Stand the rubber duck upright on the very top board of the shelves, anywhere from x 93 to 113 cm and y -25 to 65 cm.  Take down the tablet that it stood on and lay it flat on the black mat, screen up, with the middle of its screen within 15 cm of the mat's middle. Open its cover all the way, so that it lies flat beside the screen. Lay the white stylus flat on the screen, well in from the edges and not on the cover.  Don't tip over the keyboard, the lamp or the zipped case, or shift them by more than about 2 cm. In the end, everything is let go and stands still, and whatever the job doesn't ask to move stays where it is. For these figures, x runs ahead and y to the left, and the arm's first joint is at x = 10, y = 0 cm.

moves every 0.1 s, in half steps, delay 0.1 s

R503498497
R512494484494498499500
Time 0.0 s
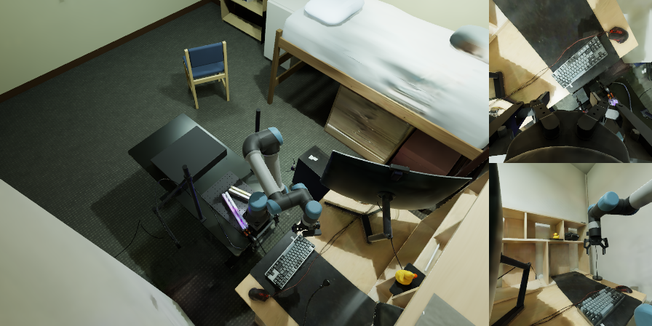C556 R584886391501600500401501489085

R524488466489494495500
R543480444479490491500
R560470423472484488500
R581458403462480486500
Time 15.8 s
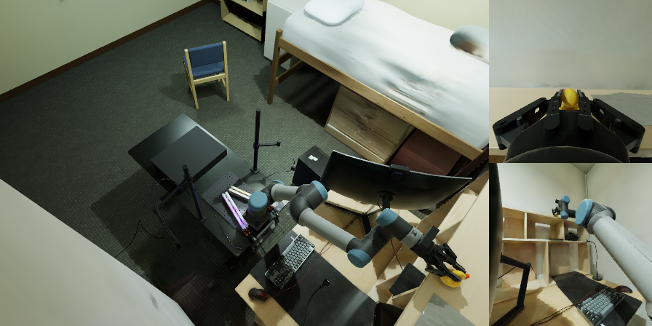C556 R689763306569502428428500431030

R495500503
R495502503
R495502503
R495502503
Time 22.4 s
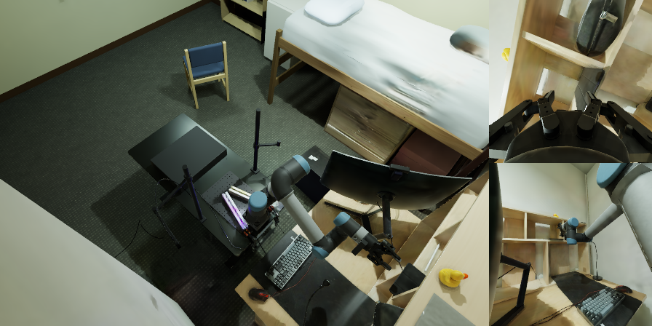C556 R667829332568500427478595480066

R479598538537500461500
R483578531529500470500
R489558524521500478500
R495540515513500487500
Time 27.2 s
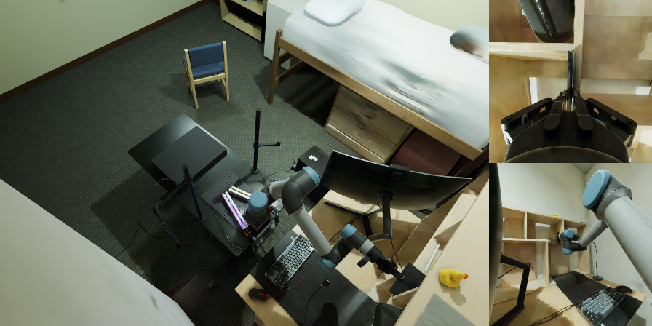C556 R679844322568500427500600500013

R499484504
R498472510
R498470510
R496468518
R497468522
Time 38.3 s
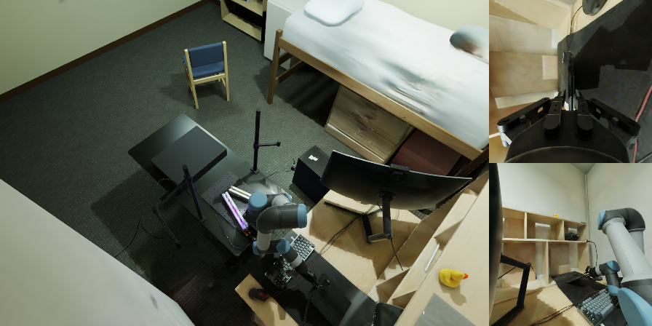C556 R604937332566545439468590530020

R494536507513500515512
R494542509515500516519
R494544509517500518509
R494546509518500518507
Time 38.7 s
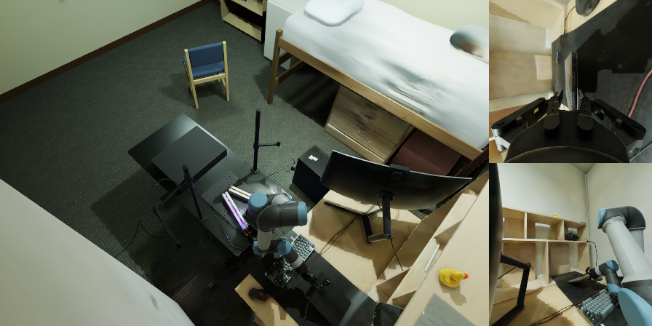C556 R603941332563552442462586535032

R494548509520500521514
R494548509520500521508
R494546507520500521507
R496548507520500523512
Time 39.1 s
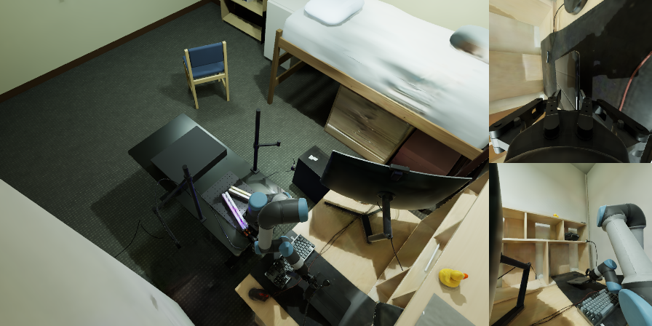C556 R602947333558561446456579542042

R497548505520500523506
R497548505520500523505
R497548503520500523508
R497548503522500523505
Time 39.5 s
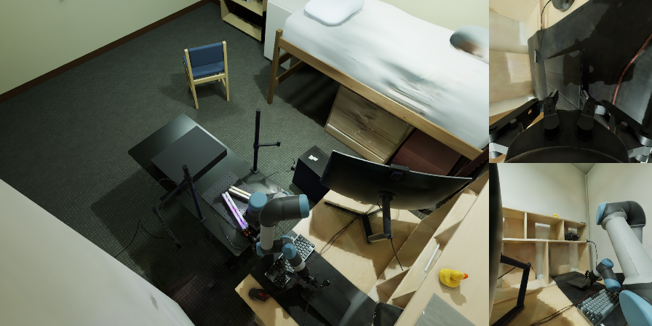C556 R602953334552570452449571548050

R497546503520500523500
R494544507520500523500
R492542510520500521500
R484532515515500516500
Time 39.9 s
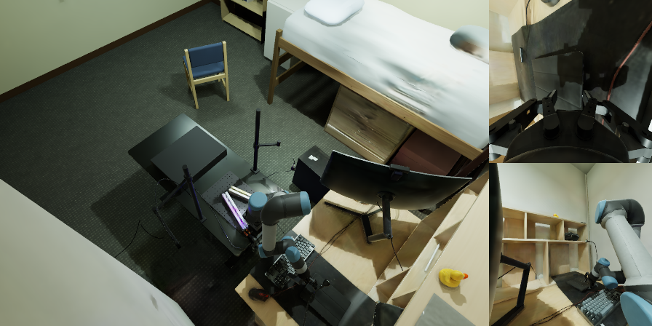C556 R601958334545579458443561554054

R480520516512500513500
R472510508507500508496
R465504501
R464502494
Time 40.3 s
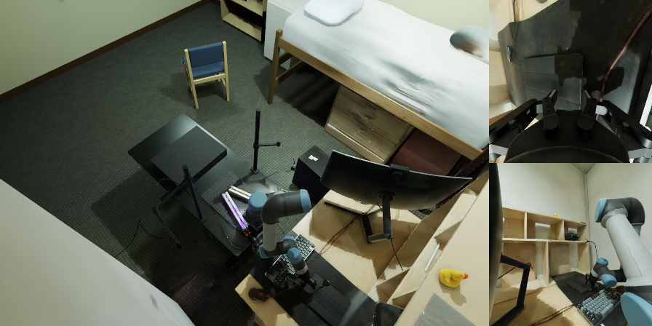C556 R599961335540583462439555557055

R464502488502500500490
R465502484502500500493
R467502483500500500494
R469502483500500500494
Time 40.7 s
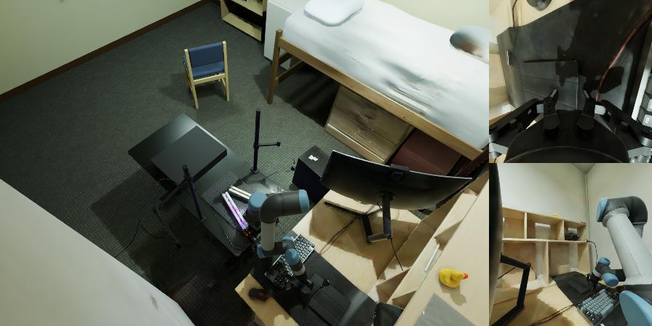C556 R595961334540584463439555557051

R471502481
R477502485
R479502485
R481504486
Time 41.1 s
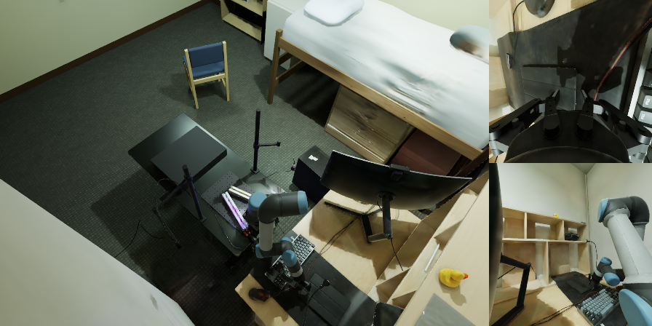C556 R592961332540584463439555557044

R482504488
R484504488
R484506488
R486506491
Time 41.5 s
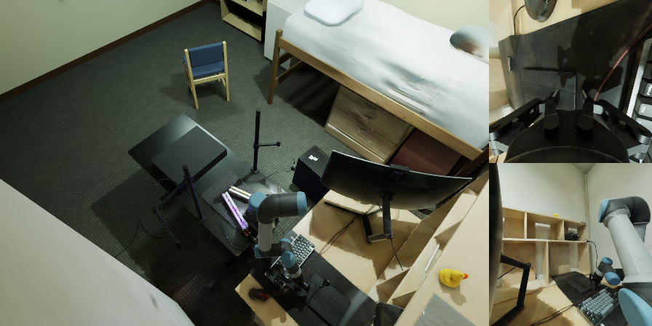C556 R590961330540584462439555557044

R486506491
R487506493
R489508494
R489508494
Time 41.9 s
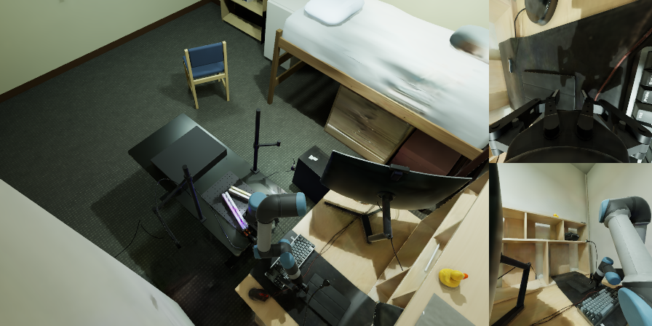C556 R588961329540583462439555557044

R493508496
R493508496502500500495
R495508497502500500495
R495510497502500500495
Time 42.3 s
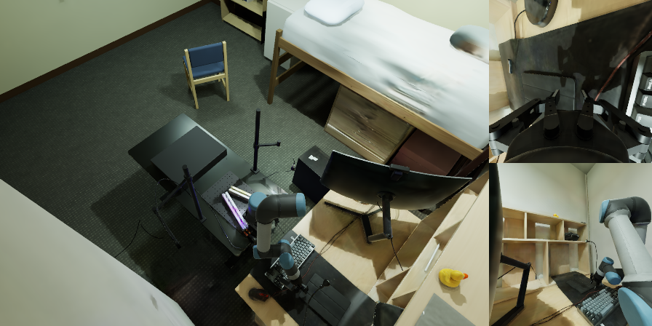C556 R587961328540584462439555557044

R494510499
R492512498
R492512498
R493512496
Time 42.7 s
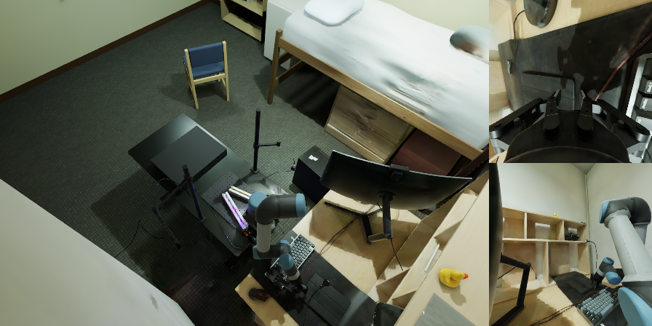C556 R587962328540584463438555557040

R495510497
R496510499
R496512499
R498512500
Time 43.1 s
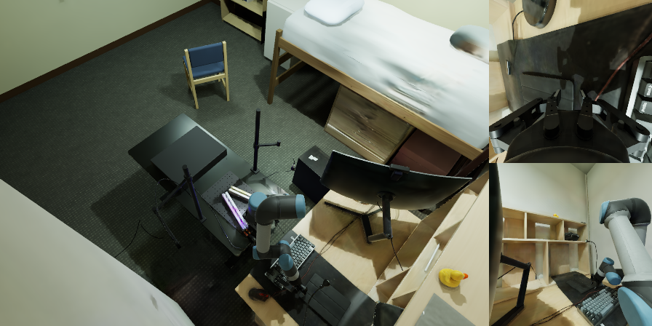C556 R586962327540584463438555557040

R498510500
R498508500
R498506500
R498504502
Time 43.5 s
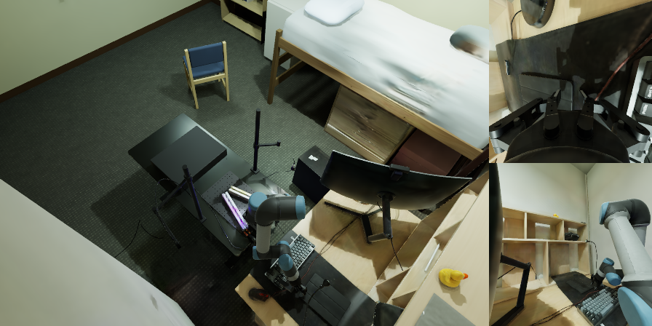C556 R586963327540584463439555557040

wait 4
R500496500
R501492496
R504488493
R506484489
R509486488
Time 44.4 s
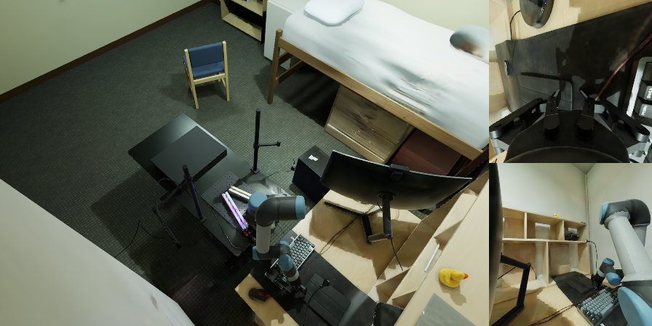C556 R586963327540584463439554557040

R510488490
R510492490
R510492492
R510494492
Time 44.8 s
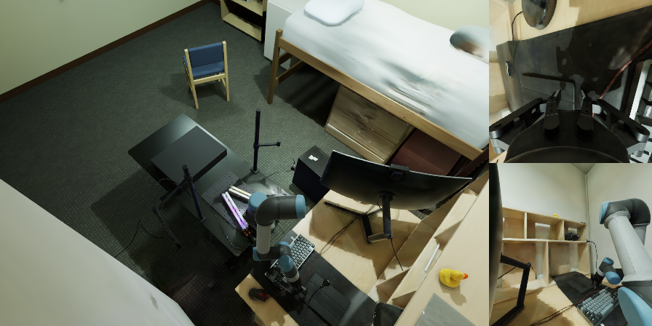C556 R587963326540584463439554557040

R511494494
R511496494
R511496494
R511498494
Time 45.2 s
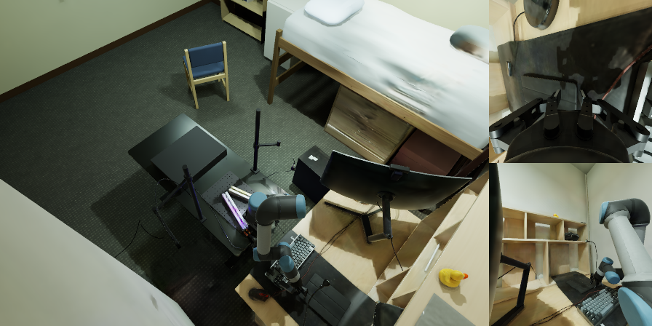C556 R587962325540584463439554557040

R511498494
R511498494
R509498496
R509498498
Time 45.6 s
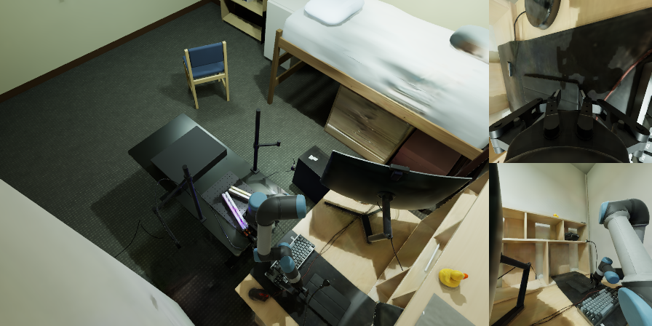C556 R588962324540584463439554557040

R509498498
R507498497
R506498499
R504498499
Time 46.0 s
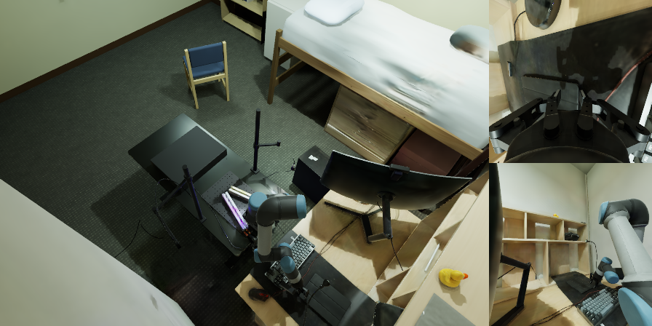C556 R588962324540584463439554557040

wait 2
R504496499
R505494497
R507488495
R508482493
R506476493
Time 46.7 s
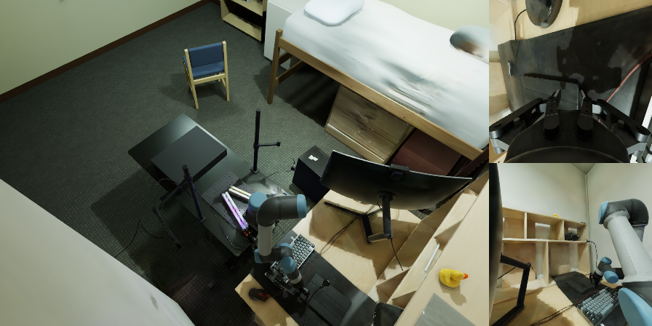C556 R589962324540584463439554557040

R506470493
R503468495
R503468495
R501476496
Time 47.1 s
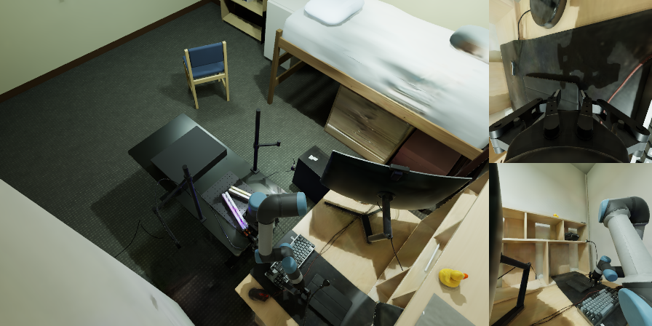C556 R590959323540584464439554557040

R501482496
R498488498
R498492498
R498492498
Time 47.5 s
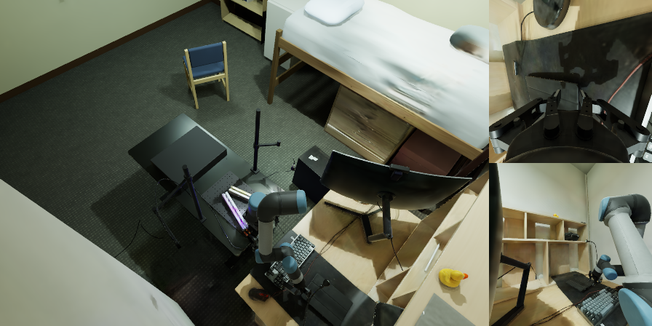C556 R591957323540584464439554557040

R498494498
R498494498
R498496498
hold
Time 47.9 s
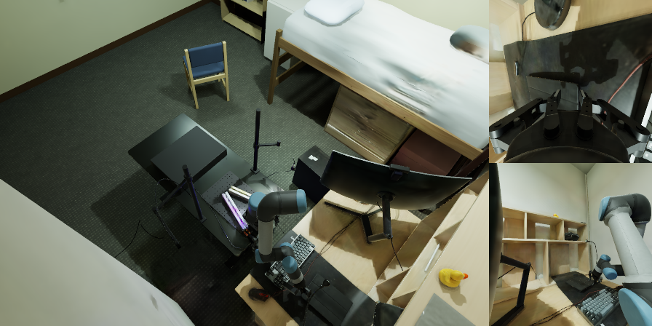C556 R591957323540584463439554557040

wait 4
R500510500
R500516500
R500518500
R500522500
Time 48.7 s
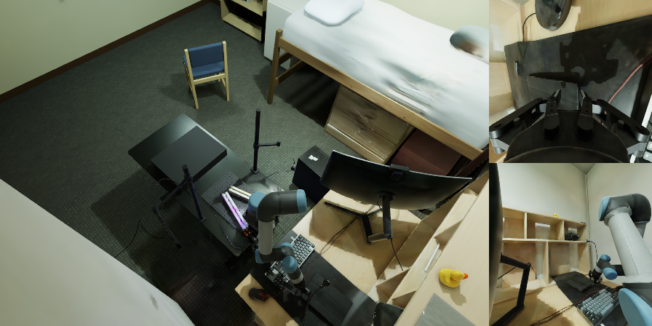C556 R591957323540584463439554557040

R500522500
R500522500
R500524500
R500522502
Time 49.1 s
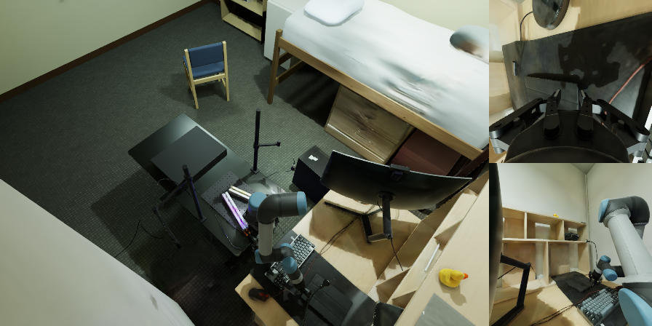C556 R590959323540584463439554557040

R500522502
R500518502
R497514503500498500500
R496510507500496500500
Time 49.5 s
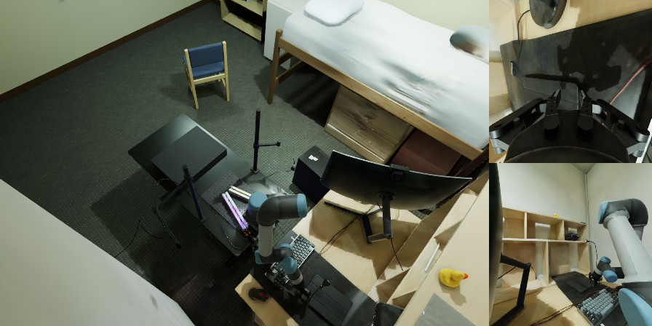C556 R590961322540584463439555557040

R494508509500494500500
R494506511502494500500
R494504509
R494500509
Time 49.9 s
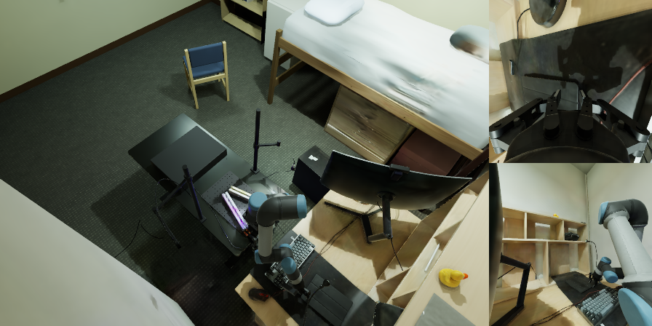C556 R590961323540584463437555556040

R499500506
R501500504
R504502501
R504502499
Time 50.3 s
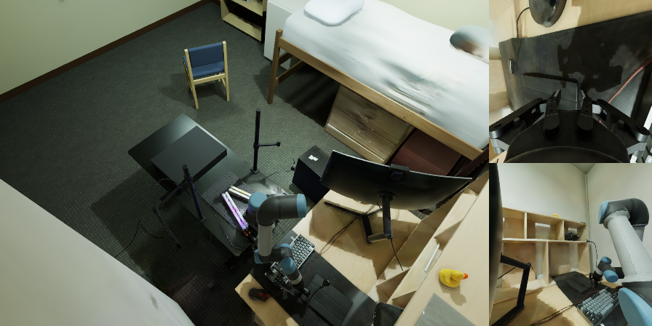C556 R590961323541584464437554555040

R504502499
R506502499
R506504499
R506504499
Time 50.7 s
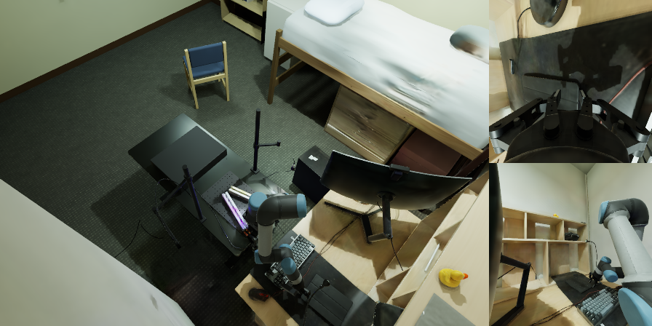C556 R590961323541584464437554555040

R506506499
R506506499
R506506501
R506506501
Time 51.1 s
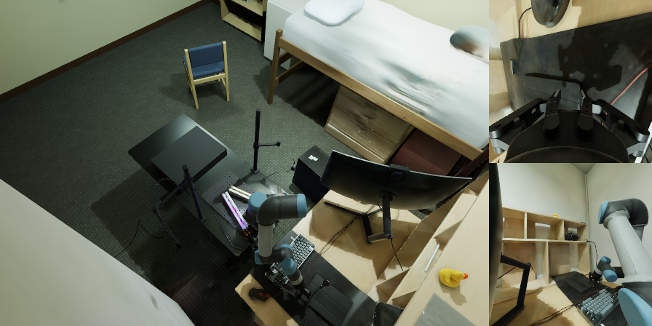C556 R591961322541584464437555555040

R503506503
R503506503
R503506503
R503506505
R503506505
R503506505
R503506505
R503506505
R503506505
R503506505
R503506505
R503500505
R503494505
R501496506
R500496508
R500498510
R499502512
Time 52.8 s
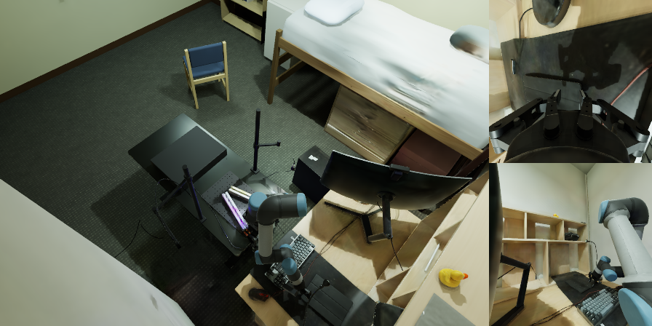C556 R591960322541584464437554555040

R499502514
R497504514
R497502512
R498504510
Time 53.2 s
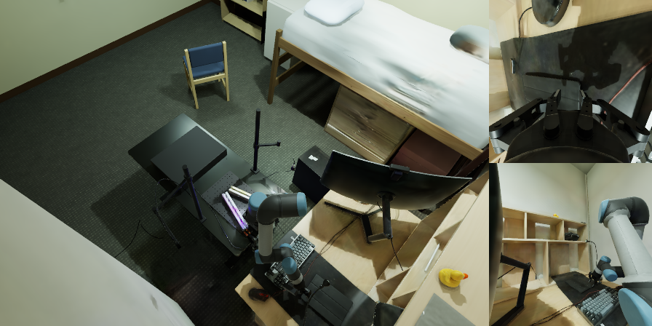C556 R591960323541584464437554555040

R498506508
R499508506
R499510506
R499512504
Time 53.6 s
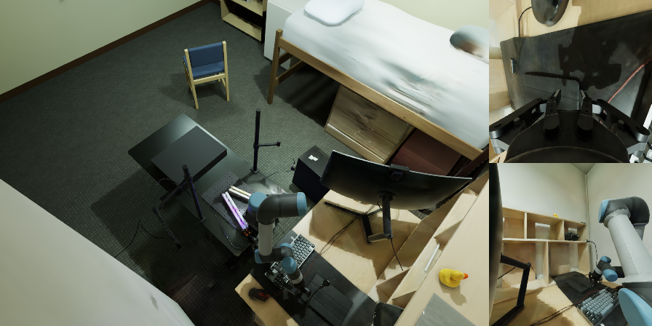C556 R591960324541584464437554555040

R499514506
R499512506
R499510506
R499510506
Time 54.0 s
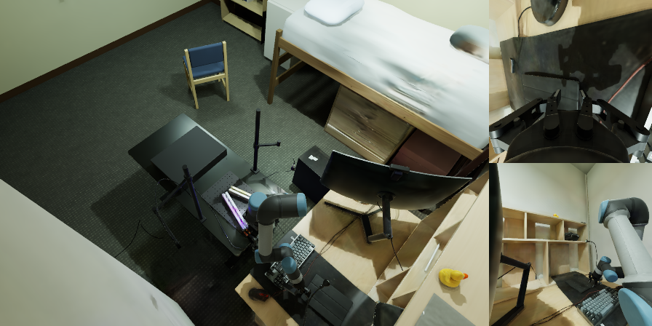C556 R591960324541584464437554555040

R499508504
R499508504
R499508504
R499506504
R500504502
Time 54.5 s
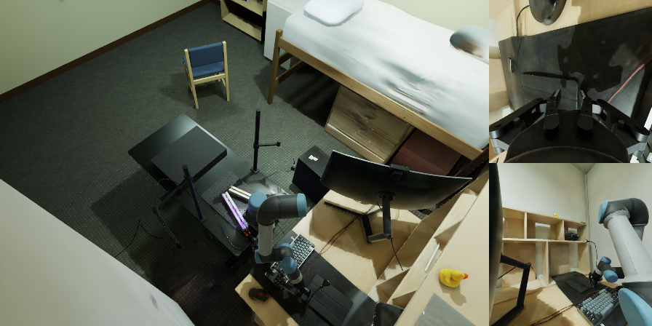C556 R591961324541584464437554555040

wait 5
R503498497
R503498495
R505498495
R505498495
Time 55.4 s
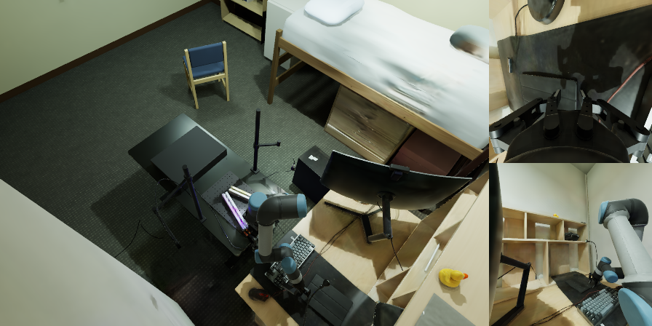C556 R591962324541584464437554555040

R507498495
R507500495
R509500496
R507500495
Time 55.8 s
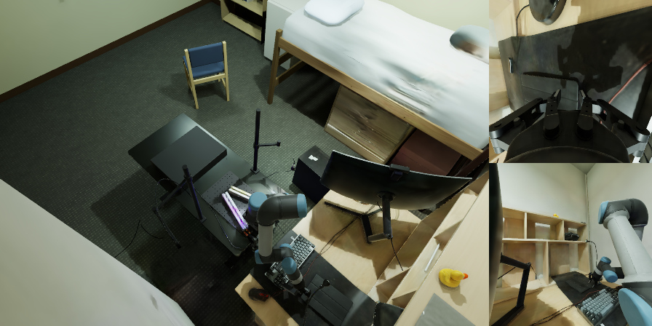C556 R591961323541584464437554555040

R507500497
R504500499
R504500499
hold
R504500499
R504500499
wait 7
R507496497
R509494496
R510488494
R512482492
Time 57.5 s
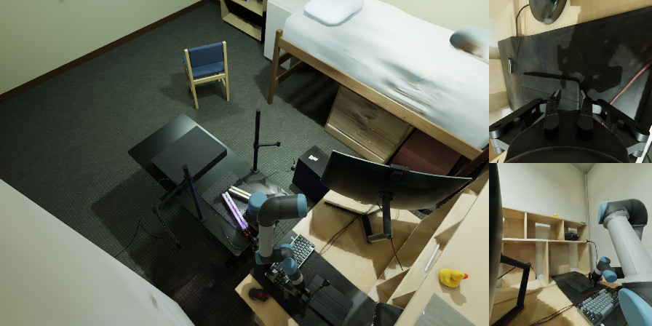C556 R591961323541584465437554556040

R511476494
R510470494
R510468494
R510468494
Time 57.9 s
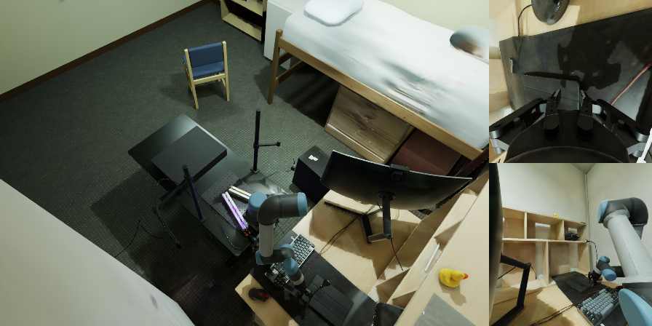C556 R592960322541584465437554556040

R507474495
R507482497
R504488499
R504492499
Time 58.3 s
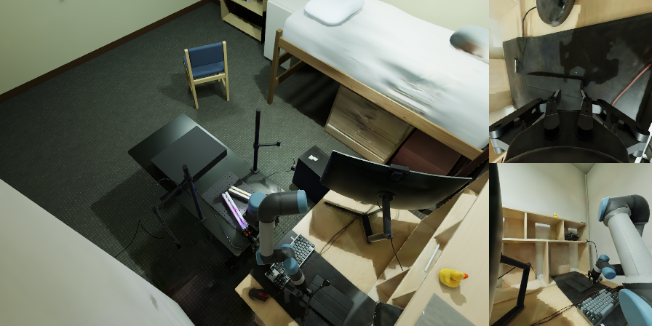C556 R593957322541584465437554556040

R504492499
R502494498
R502494498
R502496498
